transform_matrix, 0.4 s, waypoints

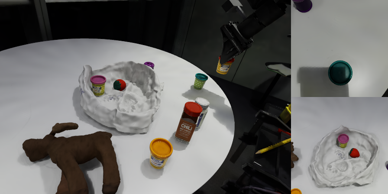R 316 -165 149, 55 -3 -83, -8 -100 -2, 47. Camera 213 468 348, 45 -69 -57, -78 -62 13
matrix: 0.830 -0.085 0.552 0.316 -0.080 -0.996 -0.033 -0.165 0.553 -0.017 -0.833 0.149; gripper: 0.047

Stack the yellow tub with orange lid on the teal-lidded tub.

matrix: 0.820 -0.073 0.568 0.368 -0.063 -0.997 -0.037 -0.170 0.569 -0.005 -0.822 0.133; gripper: 0.031
